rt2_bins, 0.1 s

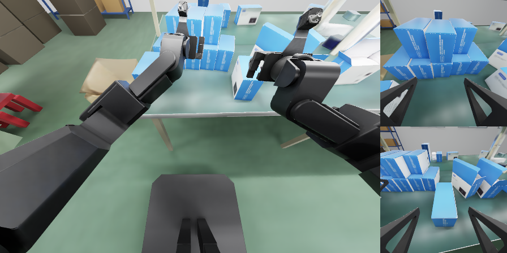R 566 -224 186, 93 -10 -35, -10 -99 0, 98. L 730 34 162, 91 -21 -36, -22 -97 0, 99. Base. Camera 217 27 382, 50 -1 -87, 0 -100 0

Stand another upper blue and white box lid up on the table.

0 128 128 128 129 128 127 0 136 127 126 129 129 128 0 128 128 128
